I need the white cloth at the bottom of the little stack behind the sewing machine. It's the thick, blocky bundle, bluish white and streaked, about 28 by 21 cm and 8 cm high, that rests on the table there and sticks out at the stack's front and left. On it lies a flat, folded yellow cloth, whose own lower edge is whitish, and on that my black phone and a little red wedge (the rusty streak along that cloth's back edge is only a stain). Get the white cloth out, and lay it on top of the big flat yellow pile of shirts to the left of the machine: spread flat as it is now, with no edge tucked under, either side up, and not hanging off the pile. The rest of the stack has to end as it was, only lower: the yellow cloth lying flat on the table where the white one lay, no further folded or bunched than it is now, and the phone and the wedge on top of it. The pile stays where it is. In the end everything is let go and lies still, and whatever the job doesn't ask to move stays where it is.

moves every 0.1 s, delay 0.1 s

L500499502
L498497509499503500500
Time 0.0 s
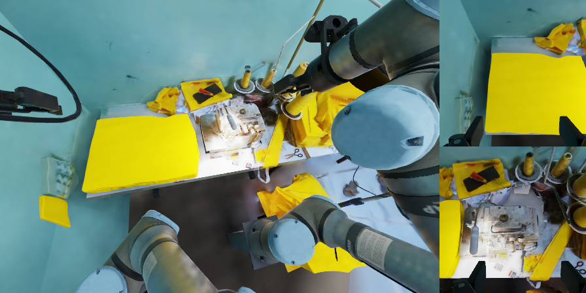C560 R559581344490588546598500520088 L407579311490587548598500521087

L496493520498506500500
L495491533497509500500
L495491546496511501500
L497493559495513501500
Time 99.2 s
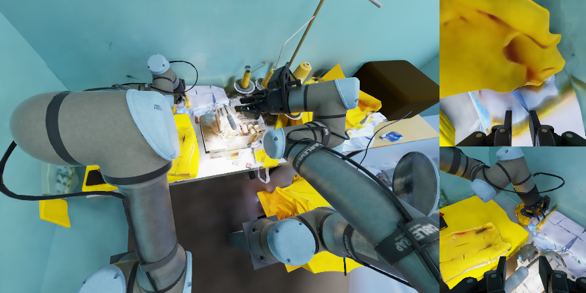C560 R527606356427556539547499588042 L466666422515589543523454586023

L501506501
L501505501
L501505501
L501505501
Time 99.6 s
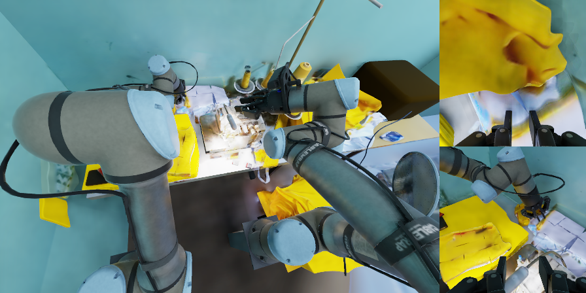C560 R527606356427556539547499588042 L466667422515589543523454586023

L501505501
L501505500
L501506500
L501507500
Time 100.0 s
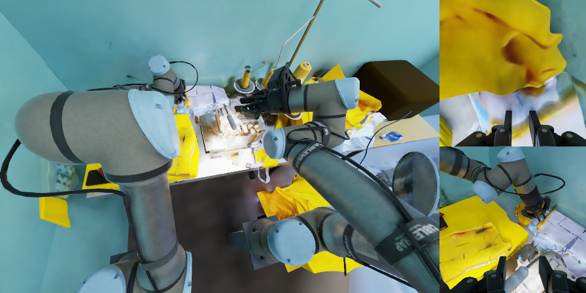C560 R527606356427556539547499588042 L466667423515589544523454586023

L501507500
L501508500
L501508499
L501508499
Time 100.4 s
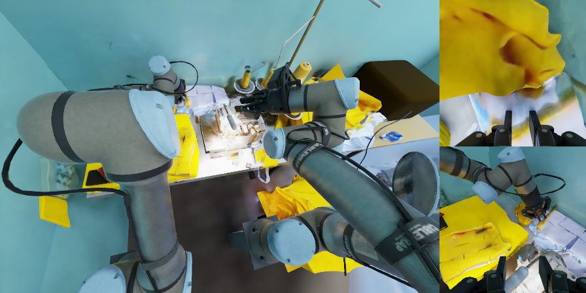C560 R527606356427556539547499588042 L467668424515589544523454586023

L501508498
L501508498498500500476
L501508498498500500476
L501507497498500500478
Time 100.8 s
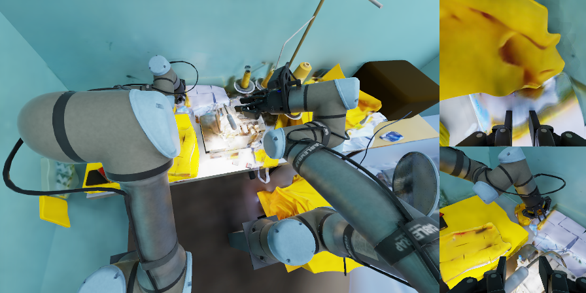C560 R527606356427556539547499588042 L467668424515589544523454586011

L500505496499500500489
L500505496499500500490
L500504496499500500490
L500504498
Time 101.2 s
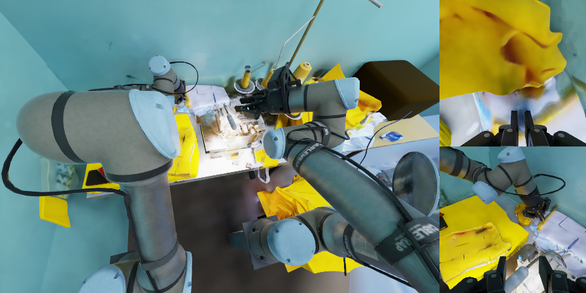C560 R527606356427556539547499588042 L467668423515589543523454586010

L500503498
L500503499
L500503499
L500503499
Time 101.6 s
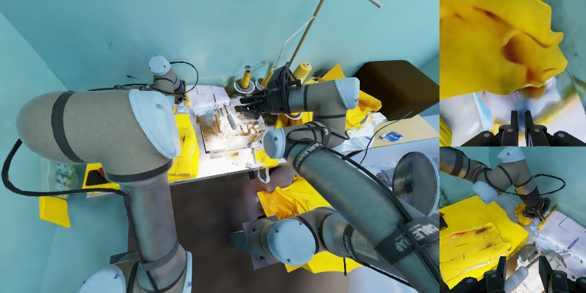C560 R527606356427556539547499588042 L467668423515589543523454586010

L500504499
L500504499
L500503499
L500503499
L500503499
L500503499
L500503499
L500504499
L500503499
L500503499
L500503499
L500504499
L500499498498500503490
L501495498498500506490
L502490497497500510490
L503487499498500510490
L504484499497500512490
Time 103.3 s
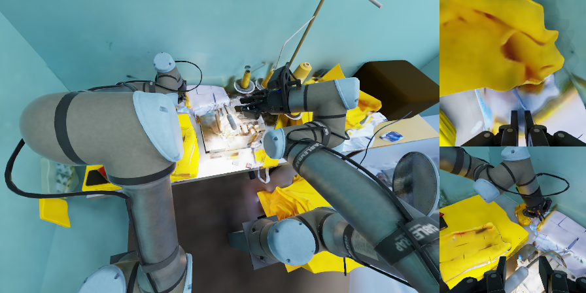C560 R527606356427556539547499588042 L467665422506591540527460588010

L504484498497501512490
L504488499498501509490
L504489498498501508490
L504487499498501510490
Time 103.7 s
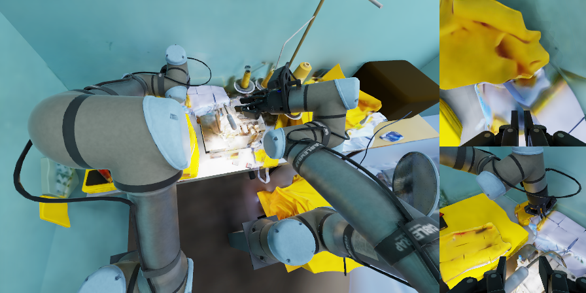C560 R527606356427556539547499588042 L468661421495593537532467589010

L503488498498501509490
L503487499498501508490
L503487498498500508490
L504485499498500509490
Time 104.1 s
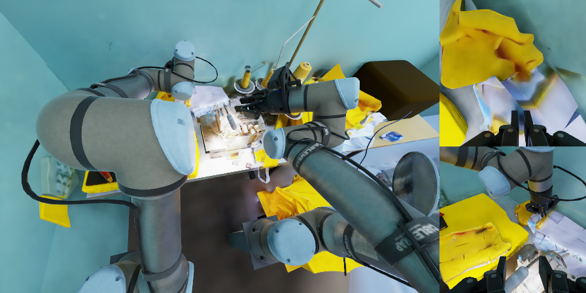C560 R527606356427556539547499588042 L470657421484593534537474589009

L503486499498500510490
L503485499498501510490
L503487499498501509490
L502487498498501509490
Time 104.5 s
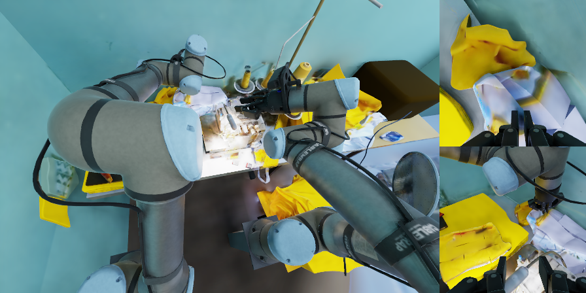C560 R527606356427556539547499588042 L471651420473591532540481589009

L503486498498501510490
L503487498498501510490
L502493500499500505490
hold
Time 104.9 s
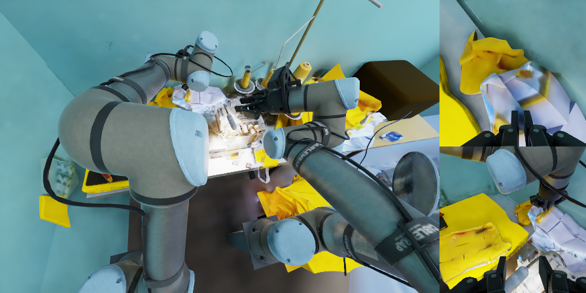C560 R527606356427556539547499588042 L472646419464588530543487589009

hold
hold
hold
hold
